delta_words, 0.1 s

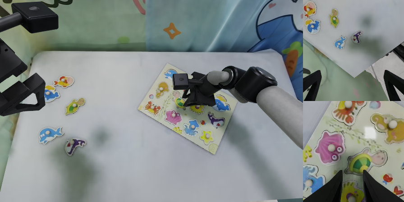R 149 557 231, -40 91 -9, -4 8 100, 28. L -203 291 137, 3 100 -1, 75 -3 -66, 89. Camera 607, 6 93 38, 100 -6 0

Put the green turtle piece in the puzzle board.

R left 25 up 3 near 2 cw 1 open 1
